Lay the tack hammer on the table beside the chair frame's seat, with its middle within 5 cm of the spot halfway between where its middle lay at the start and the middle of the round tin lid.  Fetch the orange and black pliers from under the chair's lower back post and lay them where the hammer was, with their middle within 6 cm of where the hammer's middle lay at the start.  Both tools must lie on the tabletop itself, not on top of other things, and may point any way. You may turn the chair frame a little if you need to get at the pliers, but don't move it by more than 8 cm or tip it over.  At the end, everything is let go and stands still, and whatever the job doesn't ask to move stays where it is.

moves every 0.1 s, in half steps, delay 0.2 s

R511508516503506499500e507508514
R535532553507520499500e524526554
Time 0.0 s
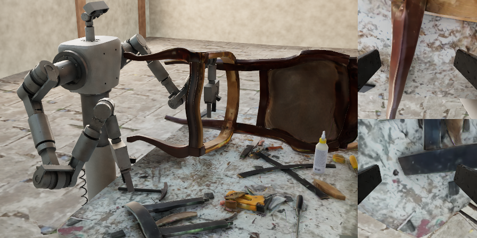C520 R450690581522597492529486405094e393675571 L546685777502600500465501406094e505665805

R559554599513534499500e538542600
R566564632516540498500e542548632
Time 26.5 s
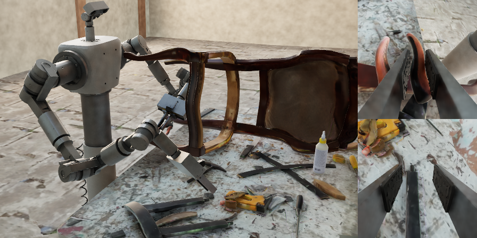C520 R527679557568574500532471410038e414667578 L466678704441551437422482560018e500670823

L436486482480504515490e463530503
L476494494493502506490e486512502
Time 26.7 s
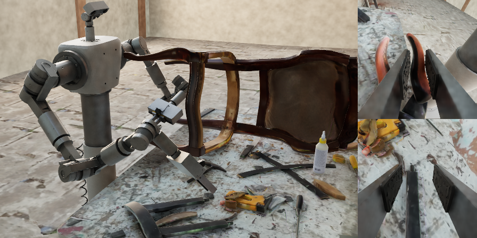C520 R527679557568574500532471410038e414667578 L456677700435540435425483564018e495674823

L494498499
hold
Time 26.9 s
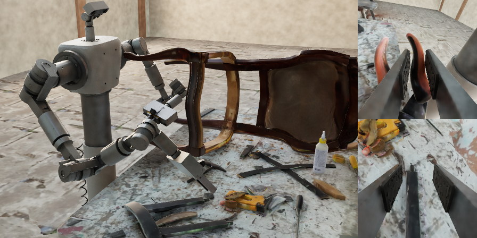C520 R527679557568574500532471410038e414667578 L451676699433533434427483566018e492677823

hold
hold
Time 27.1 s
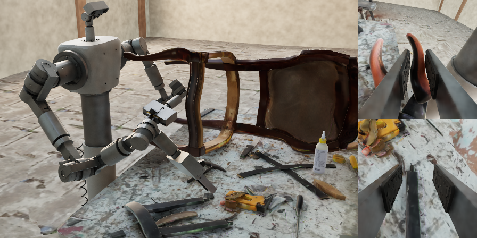C520 R527679557568574500532471410038e414667578 L451676699432533434427483566018e492677823

hold
hold
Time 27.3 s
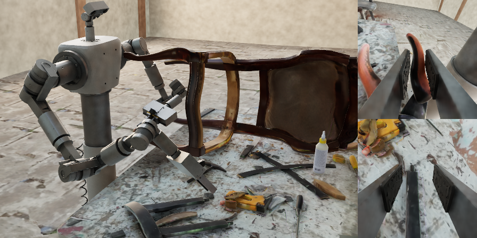C520 R527679557568574500532471410038e414667578 L451676699432533434427483566018e492677823

L504504486500498500490e497502492
L512518453500494500490e494508469
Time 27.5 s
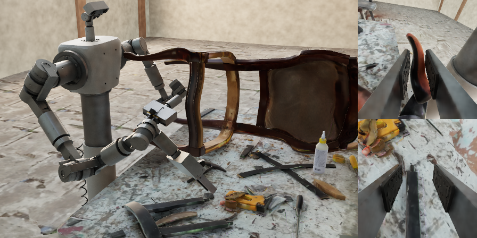C520 R527679557568574500532471410038e414667578 L451676699432533434427483566018e492677823

L521538409501488498490e492512439
L524552373500484496490e489512412
